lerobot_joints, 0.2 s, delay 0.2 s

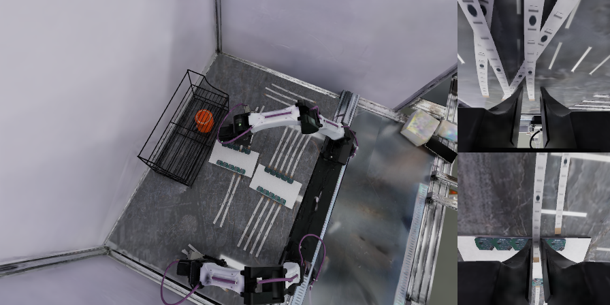R joints 28 141 124 -82 19 112, 409 -109 44, 3 -35 -94, -99 -14 2, 8. L joints 22 117 75 -58 -3 15, 261 431 12, -18 -3 -98, 13 -99 0, 21. Camera 305 291 1142, 12 -28 -95, -91 -42 1
{"right_j1.pos": 28.5, "right_j2.pos": 140.5, "right_j3.pos": 124.2, "right_j4.pos": -82.5, "right_j5.pos": 18.7, "right_j6.pos": 111.9, "right_grip.pos": 10, "left_j1.pos": 22.3, "left_j2.pos": 117.2, "left_j3.pos": 75.2, "left_j4.pos": -57.8, "left_j5.pos": -2.8, "left_j6.pos": 14.8, "left_grip.pos": 26}

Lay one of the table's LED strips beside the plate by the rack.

{"right_j1.pos": 28.6, "right_j2.pos": 140.0, "right_j3.pos": 124.6, "right_j4.pos": -83.6, "right_j5.pos": 19.9, "right_j6.pos": 112.0, "right_grip.pos": 0, "left_j1.pos": 22.3, "left_j2.pos": 117.2, "left_j3.pos": 75.2, "left_j4.pos": -57.8, "left_j5.pos": -2.8, "left_j6.pos": 14.8, "left_grip.pos": 26}
